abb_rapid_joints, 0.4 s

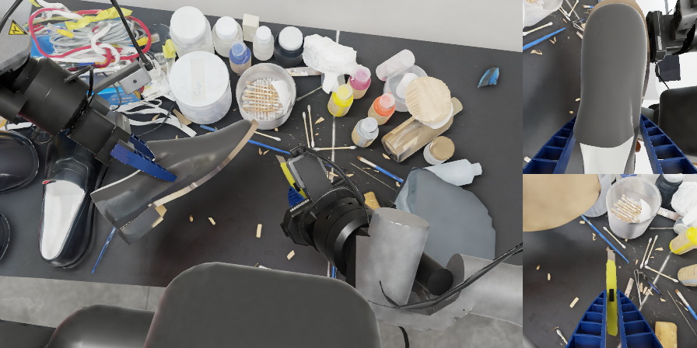R joints -35 -56 61 -143 156 -72 140, 281 -62 100, 42 37 -83, 61 -79 -4, 12. L joints -67 69 -94 -77 -16 -73 -36, 280 144 151, -35 -82 -44, -41 -29 86, 70. Camera 126 -21 1099, 17 2 -98, 12 -99 0
T_ROB_R: MoveAbsJ [-34.8,-56.3,60.7,-142.5,156.3,-72.1,140.0], vmax, fine, tool0;
T_ROB_R: g_MoveTo 12.0;
T_ROB_L: MoveAbsJ [-67.1,69.3,-94.2,-77.3,-15.8,-72.7,-35.9], vmax, fine, tool0;
T_ROB_L: g_MoveTo 69.9;

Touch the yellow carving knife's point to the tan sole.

T_ROB_R: MoveAbsJ [-28.8,-57.4,56.2,-142.9,155.4,-77.7,144.1], vmax, fine, tool0;
T_ROB_R: g_MoveTo 0.0;
T_ROB_L: MoveAbsJ [-66.2,67.8,-94.9,-84.6,-16.6,-63.3,-37.6], vmax, fine, tool0;
T_ROB_L: g_MoveTo 29.0;
